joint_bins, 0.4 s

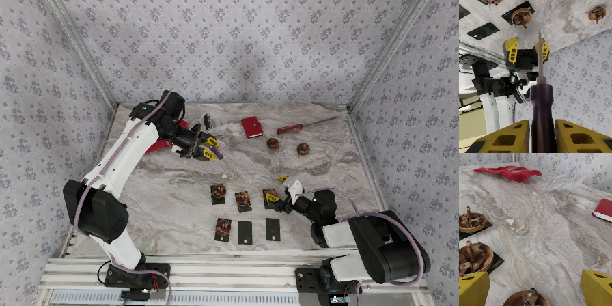R joints 12 86 7 63 -36 -15, 281 -144 86, 64 73 -23, 77 -64 9, 66. L joints -19 101 99 -70 53 -93, 315 63 259, -6 -82 -58, 93 -26 27, 17. Camera -82 12 868, 54 1 -84, 3 -100 1

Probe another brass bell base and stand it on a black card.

129 130 166 90 158 141 231 128 128 128 128 128 128 0
